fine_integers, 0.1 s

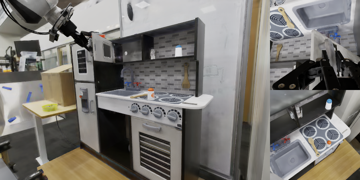R 604 165 272, 66 -29 -69, 39 92 -1, 20. Camera 109 -468 146, 82 56 -15, 56 -83 -3
60351,16530,27249,4651,22984,-2100,2021

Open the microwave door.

60037,21341,27327,5453,22832,-2437,13
